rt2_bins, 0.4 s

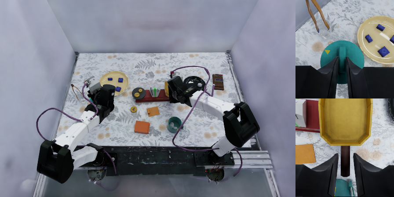R 326 -114 97, 62 9 -78, 14 -99 0, 27. L 304 314 171, 73 57 -39, 62 -79 0, 12. Camera -174 26 968, 50 1 -87, -1 -100 -2

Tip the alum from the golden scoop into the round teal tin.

0 131 130 139 131 125 128 181 125 121 128 128 127 122 255
